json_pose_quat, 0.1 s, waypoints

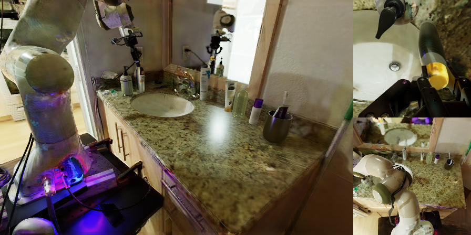R 584 375 185, 18 -16 -97, 67 75 0, 31. Camera -90 -573 384, 66 60 -45, 68 -73 2
{"arm": {"position": [0.584, 0.375, 0.185], "rotation": [0.115, 0.354, 0.927, -0.045], "gripper": 0.031}}

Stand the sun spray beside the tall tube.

{"arm": {"position": [0.583, 0.374, 0.184], "rotation": [0.115, 0.352, 0.928, -0.044], "gripper": 0.000}}
